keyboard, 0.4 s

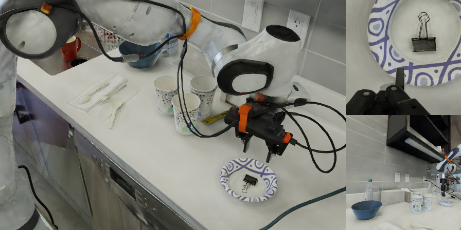R 213 674 669, 0 100 2, -83 -1 56, 59. Camera 782, 0 63 78, 100 1 0

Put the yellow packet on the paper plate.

> a7 r47 w79 k1 e7 j1 x1
